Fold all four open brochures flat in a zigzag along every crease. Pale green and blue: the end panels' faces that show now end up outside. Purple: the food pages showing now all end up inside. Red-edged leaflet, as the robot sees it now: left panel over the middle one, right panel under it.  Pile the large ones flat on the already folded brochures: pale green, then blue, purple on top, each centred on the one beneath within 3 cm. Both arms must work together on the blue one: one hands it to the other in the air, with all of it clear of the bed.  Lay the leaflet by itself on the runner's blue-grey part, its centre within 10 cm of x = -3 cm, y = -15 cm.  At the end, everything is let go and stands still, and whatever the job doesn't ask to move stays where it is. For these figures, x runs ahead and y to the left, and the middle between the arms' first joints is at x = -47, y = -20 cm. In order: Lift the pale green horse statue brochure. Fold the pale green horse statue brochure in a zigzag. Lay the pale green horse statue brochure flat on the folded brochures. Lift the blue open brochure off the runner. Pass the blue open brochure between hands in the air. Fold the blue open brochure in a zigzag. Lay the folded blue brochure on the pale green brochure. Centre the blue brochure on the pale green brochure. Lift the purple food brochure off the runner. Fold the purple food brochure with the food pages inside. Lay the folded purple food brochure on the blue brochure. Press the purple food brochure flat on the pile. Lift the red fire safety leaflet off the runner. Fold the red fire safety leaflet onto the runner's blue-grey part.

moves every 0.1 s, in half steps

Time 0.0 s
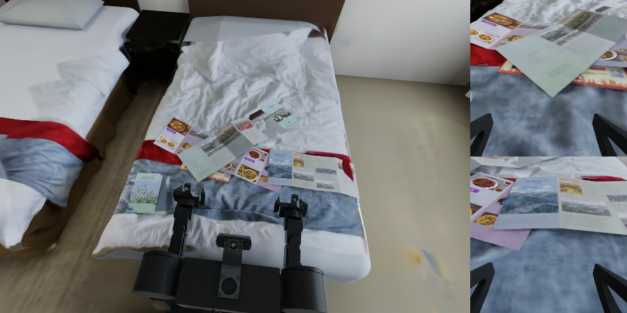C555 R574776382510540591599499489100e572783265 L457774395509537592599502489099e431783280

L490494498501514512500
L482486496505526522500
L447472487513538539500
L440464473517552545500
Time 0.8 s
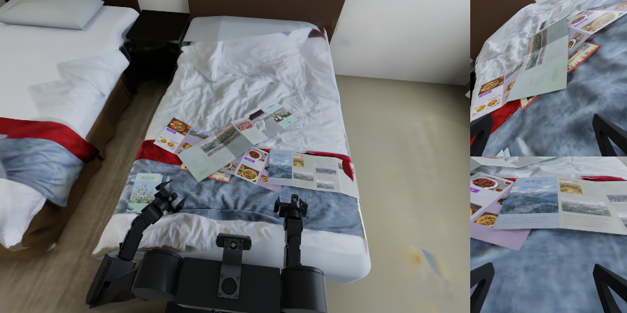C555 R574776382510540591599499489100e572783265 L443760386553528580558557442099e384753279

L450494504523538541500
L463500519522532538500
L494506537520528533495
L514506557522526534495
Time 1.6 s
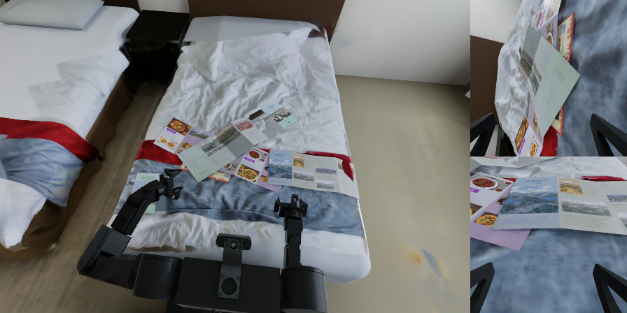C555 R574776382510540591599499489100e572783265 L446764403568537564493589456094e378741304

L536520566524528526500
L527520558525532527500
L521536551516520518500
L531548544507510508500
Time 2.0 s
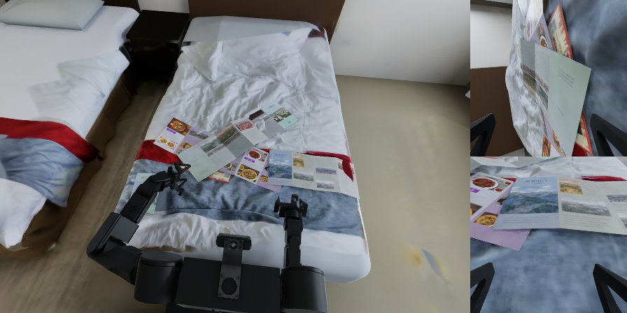C555 R574776382510540591599499489100e572783265 L452768412573539556471592474094e382740316

L530548531
L523532521
L508510517
L502498514
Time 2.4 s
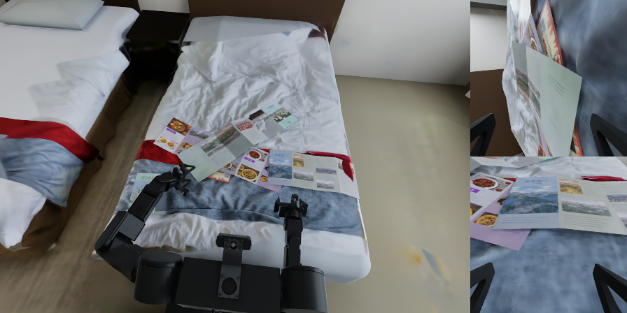C555 R574776382510540591599499489100e572783265 L455774415573540555470592473094e386744320

L504496511
L505496509
L505496509
L505496509
L504498506
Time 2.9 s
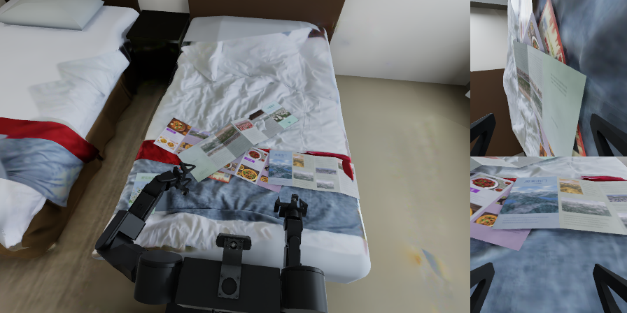C555 R574776382510540591599499489100e572783265 L455774416573539556470592474094e387744320

hold
hold
hold
Le488474512
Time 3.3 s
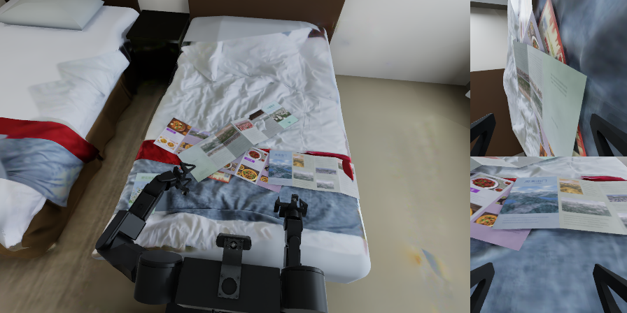C555 R574776382510540591599499489100e572783265 L457774416574538556472592474094e386743321

Le477448522
L490504498e471432526
L482500501e473428527
L496500500
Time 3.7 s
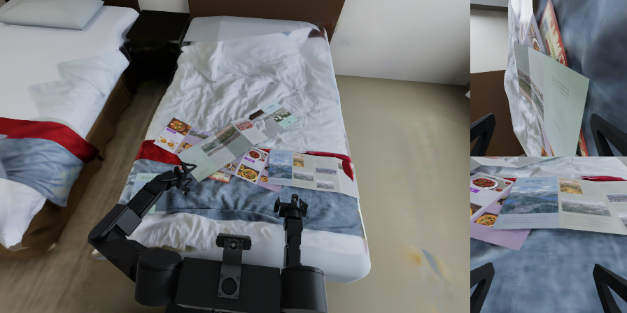C555 R574776382510540591599499489100e572783265 L457774416574539555470592475094e383734325

hold
L495496502
L495498502
L495496502
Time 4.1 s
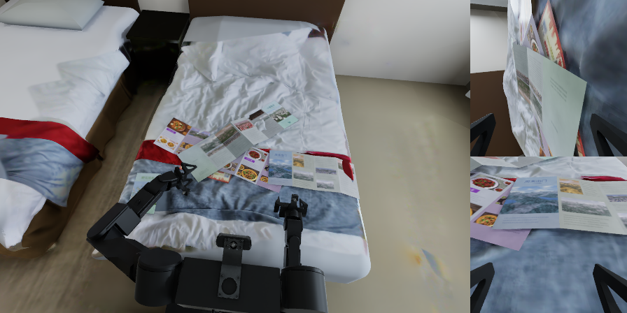C555 R574776382510540591599499489100e572783265 L457774416574539555470592474094e383732326

L495496502
hold
hold
hold
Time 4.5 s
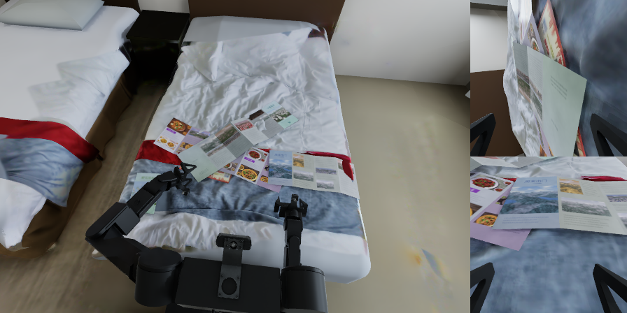C555 R574776382510540591599499489100e572783265 L456774416574539555470592474094e382731326

hold
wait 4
L501504503
L501510503
L503514503
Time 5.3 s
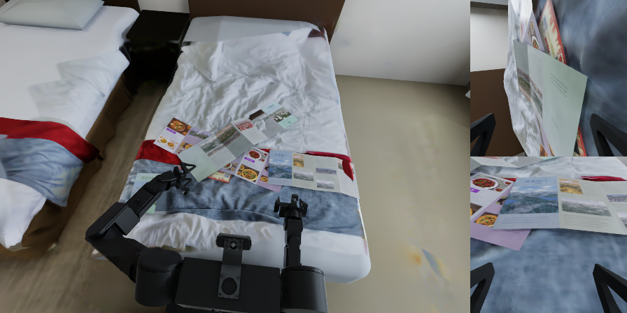C555 R574776382510540591599499489100e572783265 L456774416573539556471592474094e383731326

L504516502
L515512507
L524510511
L531506514
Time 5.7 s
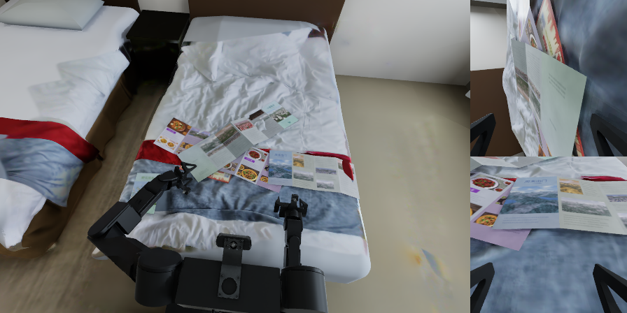C555 R574776382510540591599499489100e572783265 L457776418573539556471592474094e384732328

L528502515
L524504515
L526504516
L520506509
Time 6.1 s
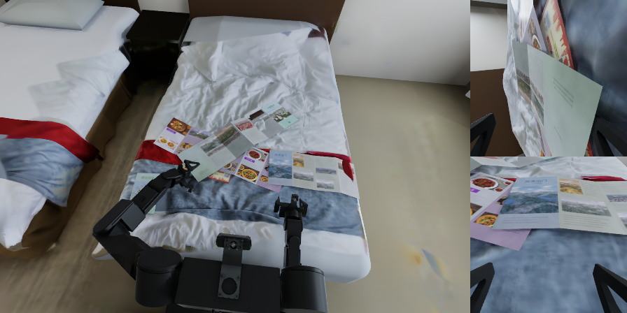C555 R574776382510540591599499489100e572783265 L461775421573539556471592474094e386733330

L512506503
L505504498499500502476
L503500497499500502476
L504492495500502500467
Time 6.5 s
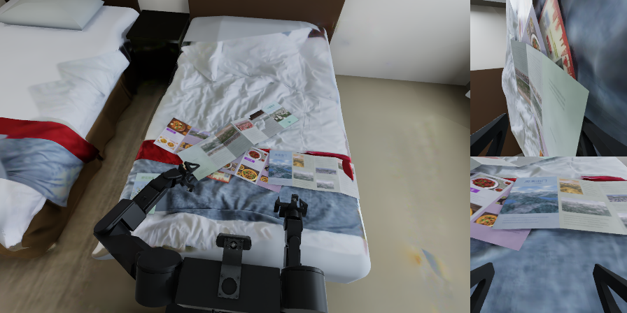C555 R574776382510540591599499489100e572783265 L461776421572540556470592473064e387733331

L504490495500502500480
L504486495502502501470
L504482495503502499480
L506486496501502498462
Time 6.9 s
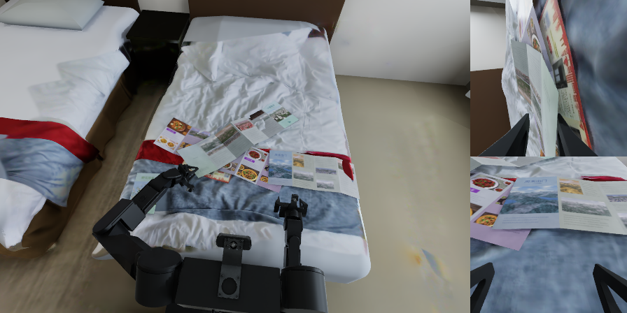C555 R574776382510540591599499489100e572783265 L460775420572540556470592473019e386733331

L506492496501502498473
L505492498501502498488
L505494498
L505494498
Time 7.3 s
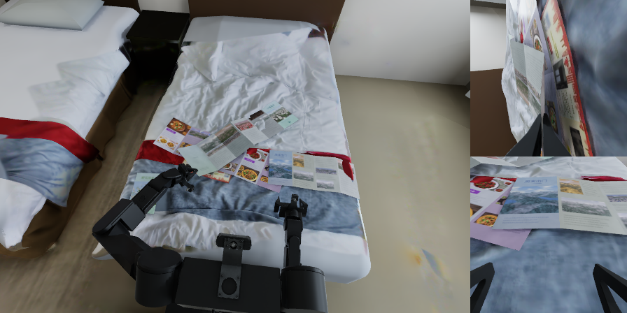C555 R574776382510540591599499489100e572783265 L460775420573540556470592473001e386733331

L505492498
L504468500504500495499
L504444500508500493499
L502434501510500491499
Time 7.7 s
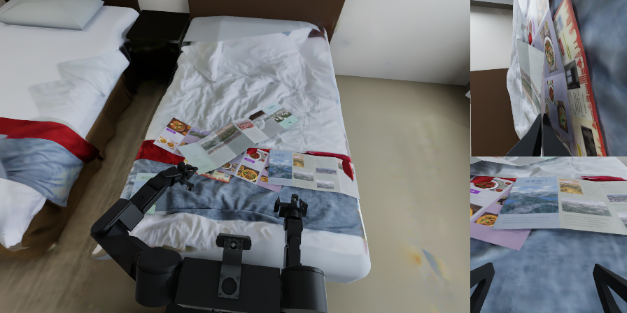C555 R574776382510540591599499489100e572783265 L461769420574536557473593475001e385732330

L501434503509500491499
L502460501505500494499
L502482501
hold
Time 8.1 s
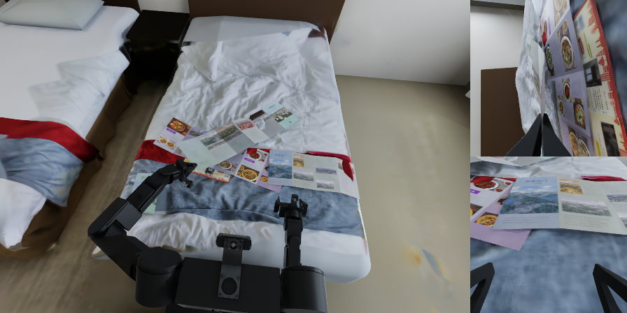C555 R574776382510540591599499489100e572783265 L461762420575532558477595478001e384730329

hold
hold
R495474496505486494500 L505476502508500493499
R490448493512472488500 L513454506514500484499
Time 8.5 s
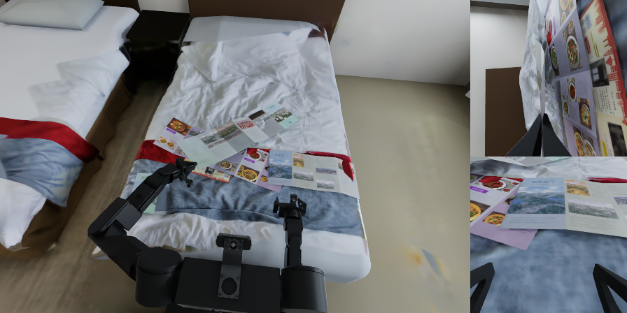C555 R572774382504538592600498496100e576782265 L461758421576527559480596482001e384730329

R495402482526452472500 L522416510525500469499
R487372475536434464500 L527392512531500459499
R497362463545432459500 L534386511532502457499
R499364462548434460500 L538388508531502459499
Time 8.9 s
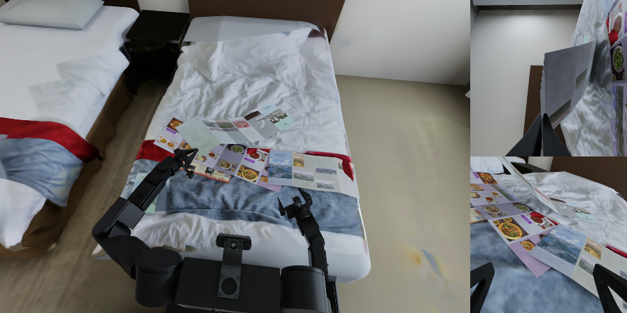C555 R567751377464515592588471539100e602770263 L465733425578490562507600507001e386734330

R491370465549440469500 L531382509528500462499
R490364474553444475500 L526376511524500465499
R480370487544452485500 L522364510524498471499
R478378499535462491500 L518350508525498474499
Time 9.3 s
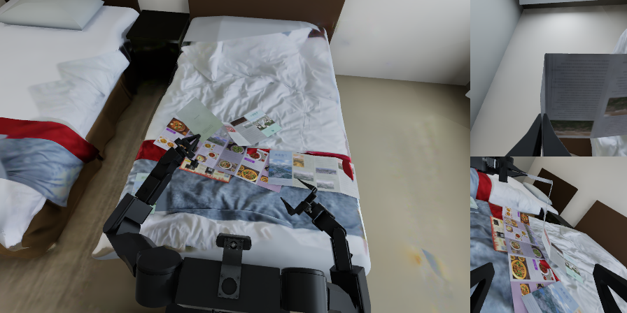C555 R561723370430493571562443555100e620755271 L469709427572463559528593523001e392737335

R465382515523470502500 L517350501521498479499
R452390524508474506500 L514356502516498483499
R439394538493480510500 L515354496515498485499
R435396552484488512500 L512354497513496486499
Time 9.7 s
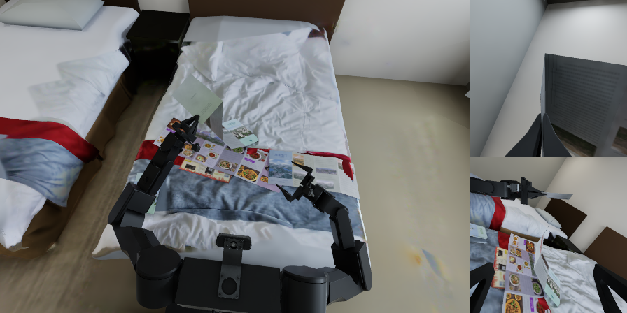C555 R551700375420487559555446563100e623747294 L470681429564450558538586533001e396731343

R421402563474494515495 L521356483514498489499
R408404568463498519495 L526356476515496487499
R399404569461498520495 L542366455515496487499
R399402569460498521500 L555378437514496489499
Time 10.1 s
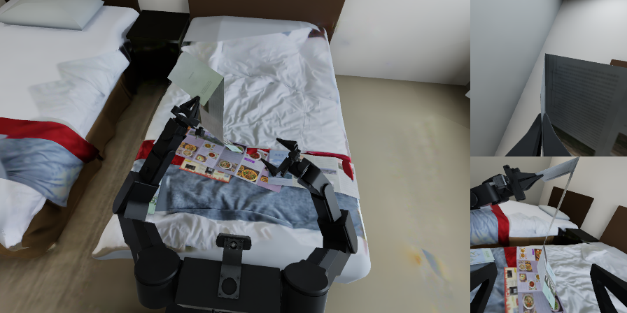C555 R534681390423495563562474574093e614738322 L475654425556440558543580542001e401724351

R408410564462500520500 L570410411515498491499
R417418557468502518500 L579432397514496493499
R440442541476500514500 L578458404511498496499
R454458530485498509500 L572466412512502497499
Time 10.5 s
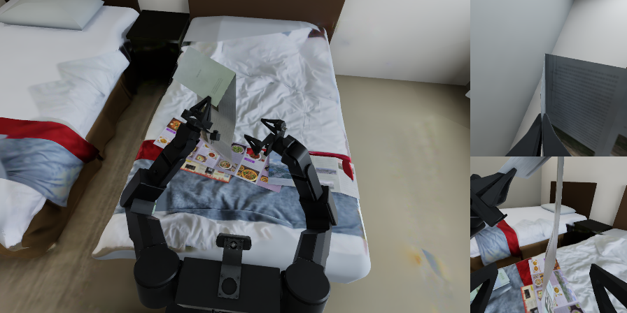C555 R521666399424499565565497576092e599729342 L486642409548433557544575550001e407721356

R478484519491500505500 L550478437508500497499
R489496510 L540486454
R496502505 L525492474
R496502505 L515494487
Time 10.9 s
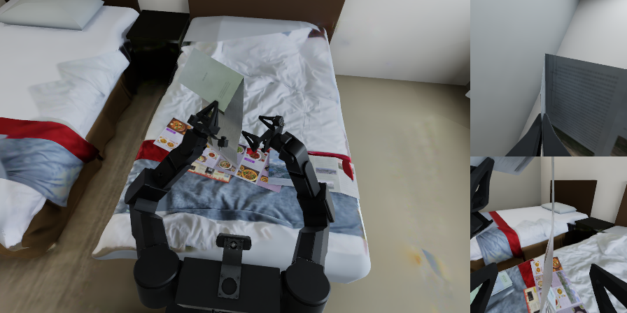C555 R519665401424500565565499576092e597727345 L491639402548432556545573551001e410721358

R496502505 L510500498
R497500503 L510502498
L510502498
L510500498
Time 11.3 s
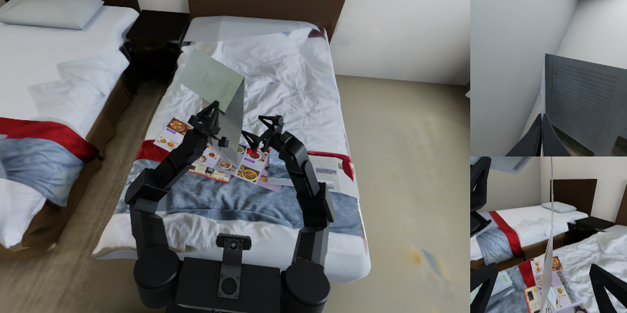C555 R519665401424500565565500576092e596727345 L492639402548432555545573551001e410721358

L507500499
hold
hold
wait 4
R496504509501500498484
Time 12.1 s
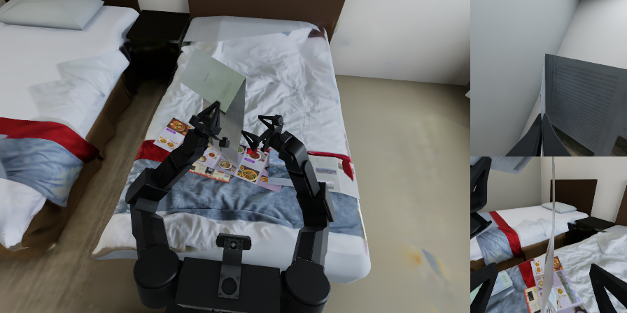C555 R519665401424500565565500576088e596727345 L492639401548432555545573551001e411720359

R491506520501502498484
R487510534501502498472
R482510540501502498480
R476510544499504497471
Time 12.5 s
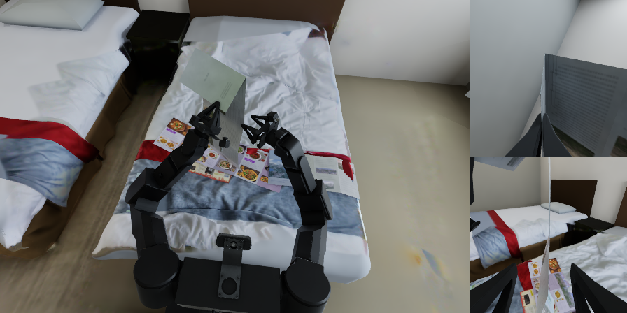C555 R515667407425500566566498575049e593726347 L492639401548432555545573551001e411720359

R467506540498502499482
R470502528500500500483
R481502522500502500493
R496502514498502499470
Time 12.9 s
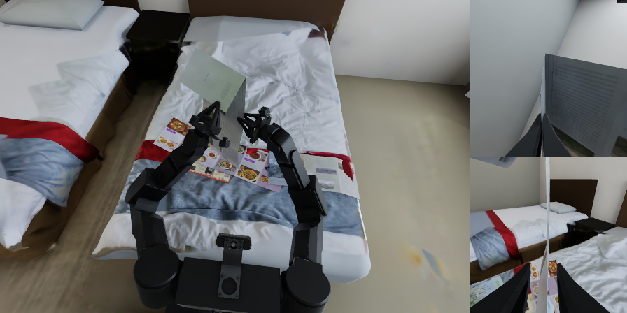C555 R510667412425500566566498575019e589725350 L493639401548432555545573551001e411720359

R499500506500502500474
R501498503500502500489
hold
hold
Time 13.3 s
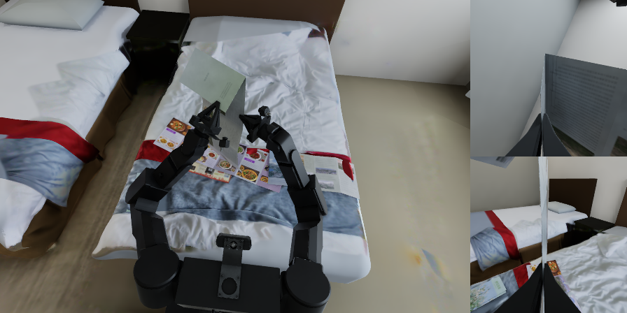C555 R510667413425500566566499575002e589724350 L492639401548432555545573551001e411720359

hold
R502502501510500493499
R502502501517500486499 L498500499498500504499
R505508502524502476499 L498504499496500505499
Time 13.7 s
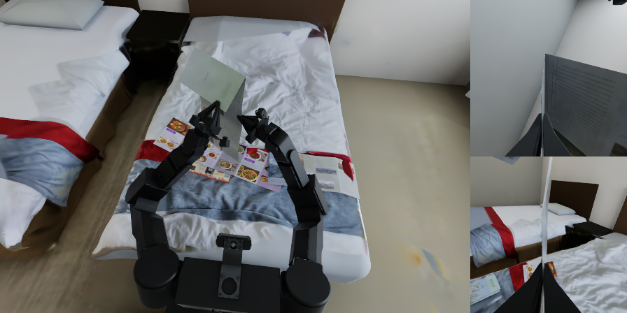C555 R508667412424499565564487575002e590723350 L493639402548433556544574551001e411720359

R513508506532504468499 L498508495495502506499
R515514507534504467499 L500514491495500506499
R515514505534502467499 L499518488495500506499
R514518502533502466499 L500526489492502507499
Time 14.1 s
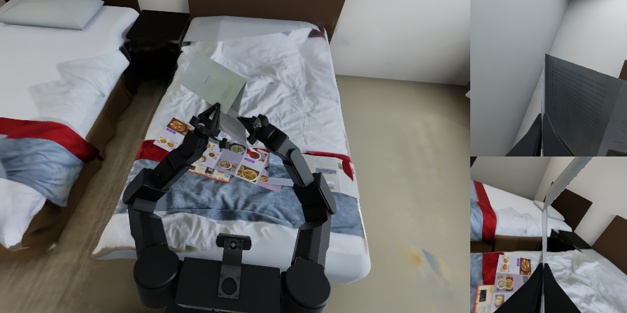C555 R508668412424499565558453566002e595718349 L493642402551438559540578547001e409719358

R514522504533504466499 L498530490492502507499
R511526500533502466499 L498536490495500506499
R506530496533500466499 L500544491493502506499
R504530495533502465499 L501550494490502507499
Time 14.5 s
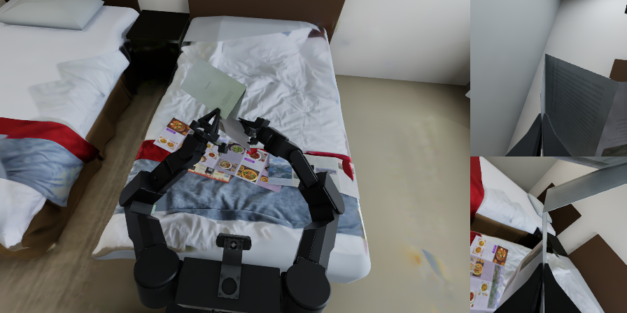C555 R509671413425498566545425549002e600714347 L493648401554443562537582544001e406721356

R503526493533502465499 L501550494492502507499
R500520485533500465499 L504550491493502506499
R497518481533498465499 L506554492493502506499
R496516480535498465499 L506554492492502507499
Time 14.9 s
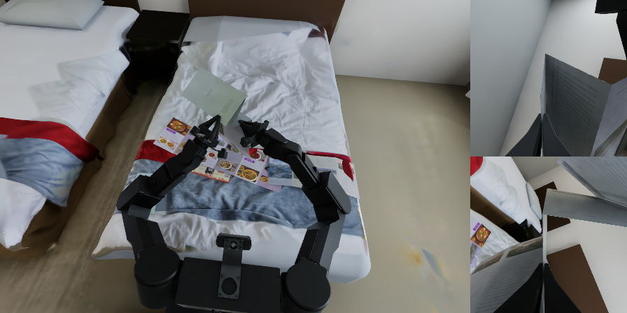C555 R509674412426499567524407526002e604710346 L493656401556448565534585540001e403724353

R496514480535498465499 L506554492492502507499
R496510480535498465499 L508552493492502507499
R496508480535498465499 L509554495492502507499
R492502479535498465499 L511550496491502509499
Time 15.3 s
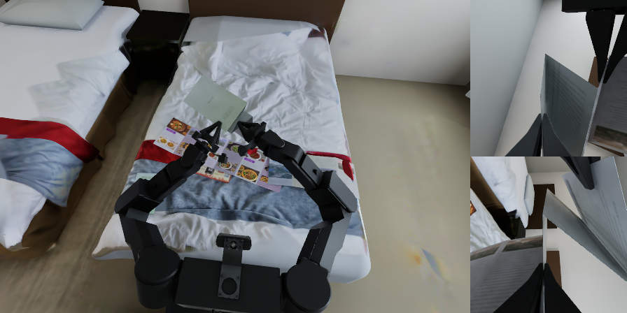C555 R508674411426499567501400499002e606704345 L493664402558453567530588536001e402726350

R493498477535498465499 L511550496491502509499
R494496480529498469499 L510540493494502508499
R496498480524498476499 L510536493493502506499
R498498486517498481499 L509530495494502504499
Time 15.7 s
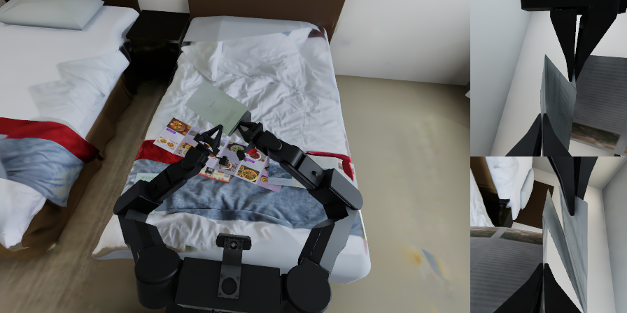C555 R507672409426500567482404479002e607698345 L494669403559458569527591533001e401727350

R499502487512500488499 L507524494496502505499
R500502489508500493499 L505520494
R502508490 L505516494
R501508492 L505514494
